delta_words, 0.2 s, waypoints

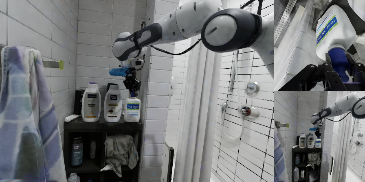R -9 96 802, 25 94 23, -68 0 73, 31. Camera 269, 1 9 100, 100 -8 0

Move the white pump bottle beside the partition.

R down 4 away 1 tipaway 0 open 25
